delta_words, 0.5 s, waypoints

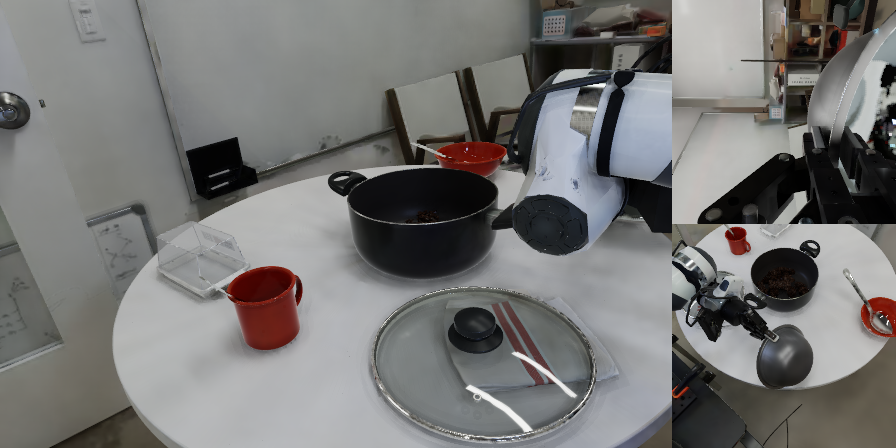R 397 234 660, 64 6 76, -3 100 -5, 13. Camera 398, -5 42 90, 99 12 0

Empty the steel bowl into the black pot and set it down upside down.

R left 4 near 4 tipnear 4 tipleft 4 open 40
